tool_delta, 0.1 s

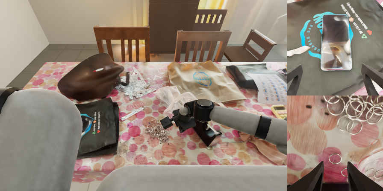R 181 613 375, -1 100 0, -33 0 94, 34. L -363 546 293, 22 69 68, 95 -1 -31, 88. Base. Camera 658, 0 71 70, 100 0 0

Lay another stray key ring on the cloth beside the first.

R491500504500500500501 L500500500500500500502 B500500500
